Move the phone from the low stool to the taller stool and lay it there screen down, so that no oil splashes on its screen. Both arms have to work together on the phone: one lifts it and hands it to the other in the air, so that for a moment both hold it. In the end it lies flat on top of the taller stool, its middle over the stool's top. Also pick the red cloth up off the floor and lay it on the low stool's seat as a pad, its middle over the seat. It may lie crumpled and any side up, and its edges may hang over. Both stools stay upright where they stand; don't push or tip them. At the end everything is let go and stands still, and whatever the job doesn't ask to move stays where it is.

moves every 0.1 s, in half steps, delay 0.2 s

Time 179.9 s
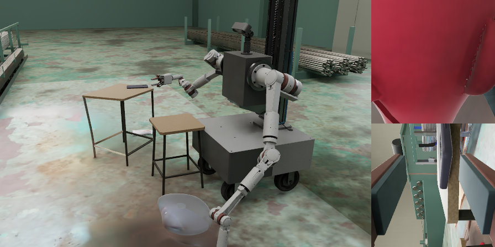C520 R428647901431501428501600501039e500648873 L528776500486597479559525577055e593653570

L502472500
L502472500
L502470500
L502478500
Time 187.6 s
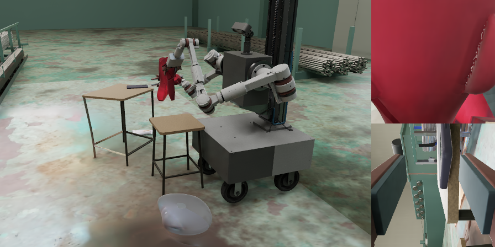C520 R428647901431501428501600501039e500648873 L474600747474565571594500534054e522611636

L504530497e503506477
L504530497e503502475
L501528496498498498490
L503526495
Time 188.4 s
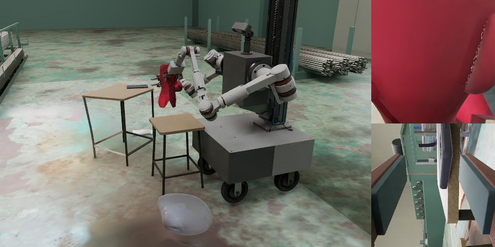C520 R428647901431501428501600501039e500648873 L475611746474566571594500535054e524617631

L504528497
L504528497
L504528497498500498490
L504530497
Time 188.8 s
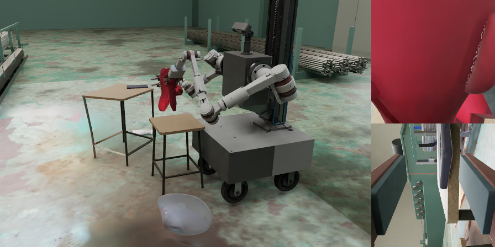C520 R428647901431501428501600501039e500648873 L476617746474566570594500535054e525621630

L504528497
L504530497
L504528497
L505526491496502499490
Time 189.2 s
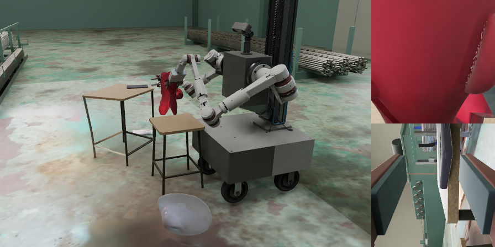C520 R428647901431501428501600501039e500648873 L477623745474567570594500535054e527624628

L506526487
L504524485496500499490
L506524485494500497490
L506522485e506516501
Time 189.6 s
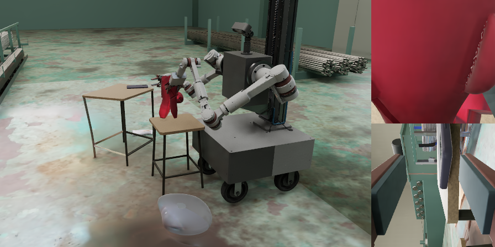C520 R428647901431501428501600501039e500648873 L478628743475569568594500535054e528627627

L504520487496500499490e508520503
L507522489
L504522487496500499490
L506524485
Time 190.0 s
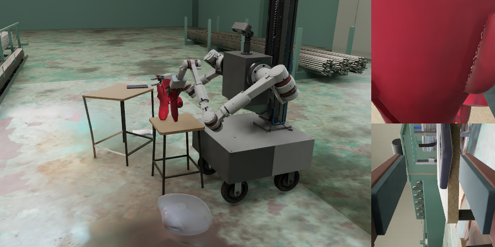C520 R428647901431501428501600501039e500648873 L479633740476571566594500534054e529630626

L506524485496500499490
L506526485494498497490
L505520489
L506518485496500499490e507516507
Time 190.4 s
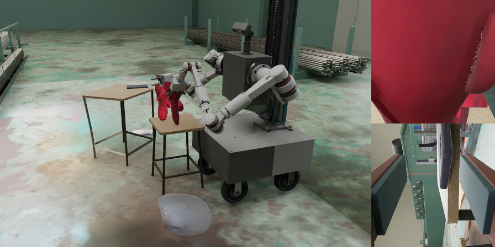C520 R428647901431501428501600501039e500648873 L480638737477574563594500535054e530631624

L507520481494502497490e507516507
L508518483494500497490
L507518481492500497490
L507520481492500497490
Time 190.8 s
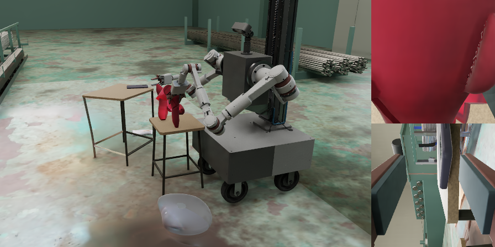C520 R428647901431501428501600501039e500648873 L481642734478577560594499535054e532634624

L504514487e505512505
L504518485494500499490e507516507
L508522483494500497490
L509522481494500497460
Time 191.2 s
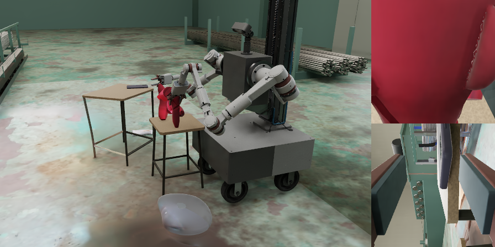C520 R428647901431501428501600501039e500648873 L482643731478579557594500535053e532634624

L507522479492500497460
L507522479492500497460
L504514487e505512509
L504514487494502499490e504514514
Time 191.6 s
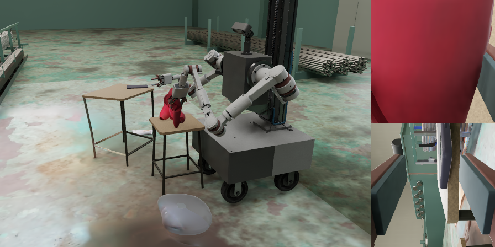C520 R428647901431501428501600501039e500648873 L484648727480582553594499535052e532635624

L507518489494502497490
L506518487494500497490
L506516485492500497490
L504516487494500497490
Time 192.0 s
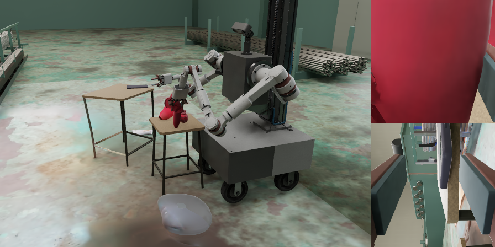C520 R428647901431501428501600501039e500648873 L485651724482585550594499535051e533636625

L503514490494500499490e503510510
L503512492e504514514
L503510494498502498490
L503510492496502499490
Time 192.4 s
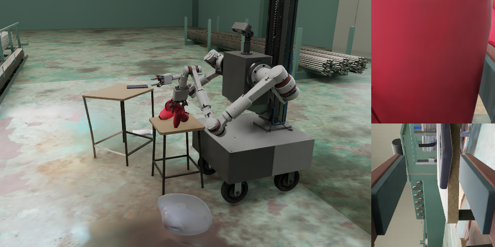C520 R428647901431501428501600501039e500648873 L485653722483587546593500536050e533637625

L503510492
L503510492496500499490
L503510492
L503508494496502499490e504510512
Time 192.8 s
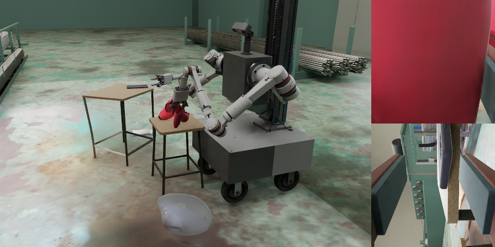C520 R428647901431501428501600501039e500648873 L486655721484588544594499535050e533638626

L503508494e504510514
L502506498
L501508496498500500490
L501508496
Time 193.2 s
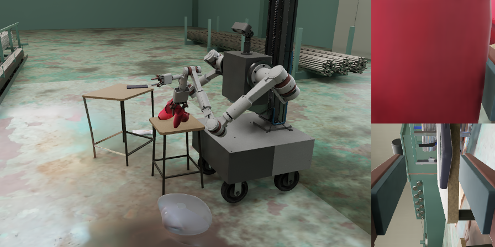C520 R428647901431501428501600501039e500648873 L486656720485589543594499535049e534639627

L501506496496500499490
L501506496
L501506496
L501506496
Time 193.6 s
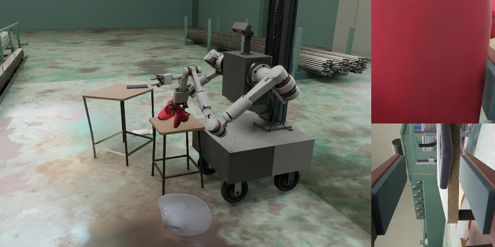C520 R428647901431501428501600501039e500648873 L486657719485590541593500535048e534639627

L501506496498502498490e503508510
L503506495e502508512
L502506498498500498490
L501508496
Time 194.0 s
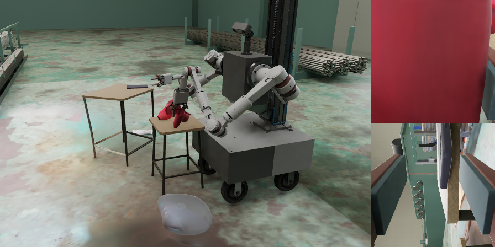C520 R428647901431501428501600501039e500648873 L487657718486590540594499535048e534639628

L501508496
L501506496
L501504496
L502504498
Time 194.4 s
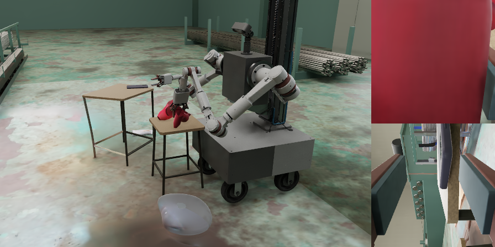C520 R428647901431501428501600501039e500648873 L487658718486591540594499535047e534640628

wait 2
L500504498498500500532
L500504498498500500532
L503494494498502500527
L505480491500500500509
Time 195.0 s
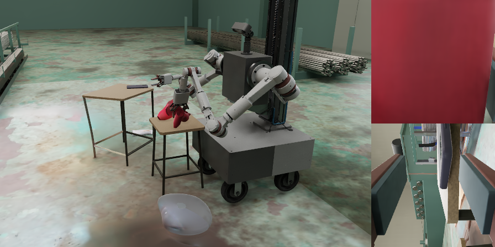C520 R428647901431501428501600501039e500648873 L487659717486591539594499535060e534640628

L503474492
L503472492
L503472492
L501474492
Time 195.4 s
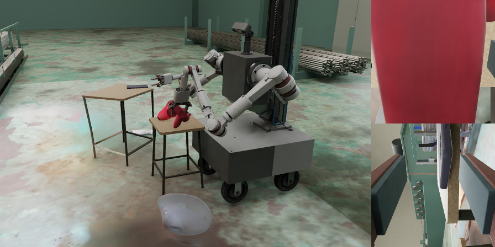C520 R428647901431501428501600501039e500648873 L488656715486591538594499535078e533638627

L501474492
L503472492
L503472490
L503474492e490472483
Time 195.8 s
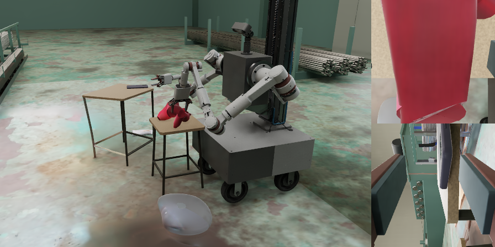C520 R428647901431501428501600501039e500648873 L489650713486591538594499535078e532635627

L501472494e488468484
L499472492
L501472496
L501472496
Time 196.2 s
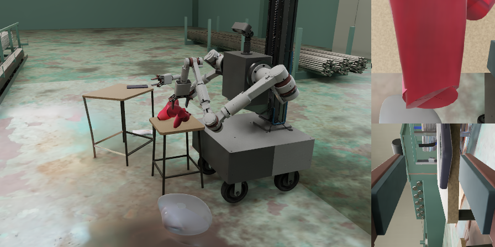C520 R428647901431501428501600501039e500648873 L489644712486591538594499535078e530630625

L499474496
L500472498e489470491
L502472498e489468491
L499472494
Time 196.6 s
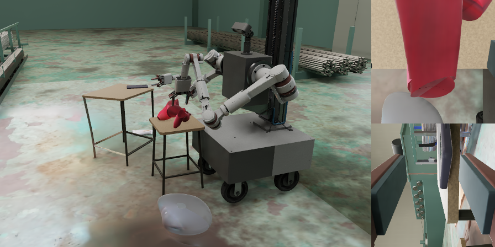C520 R428647901431501428501600501039e500648873 L490639711486591539594499535078e528626625

L501472496
L501472496
L500484498
L498496500
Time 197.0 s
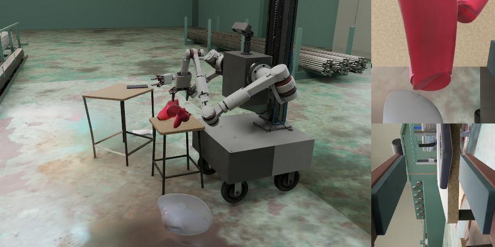C520 R428647901431501428501600501039e500648873 L490633710486591538594500535078e527622624

hold
hold
hold
hold
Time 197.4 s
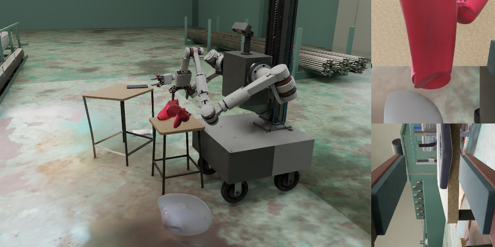C520 R428647901431501428501600501039e500648873 L490632710486591538594500535078e526620624

hold
hold
hold
hold
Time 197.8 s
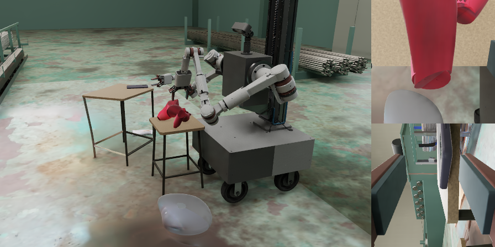C520 R428647901431501428501600501039e500648873 L490632710486591538594500535078e526620624

hold
hold
hold
hold
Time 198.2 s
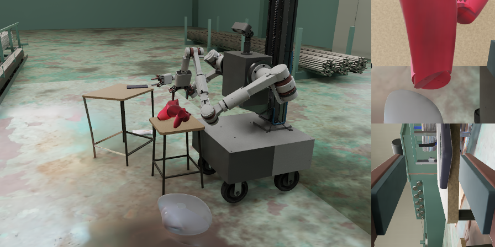C520 R428647901431501428501600501039e500648873 L490632710486591538594500535078e526620624

hold
hold
hold
hold
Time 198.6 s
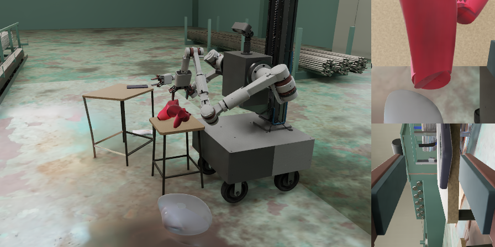C520 R428647901431501428501600501039e500648873 L490632710486591538594500535078e526620624

done
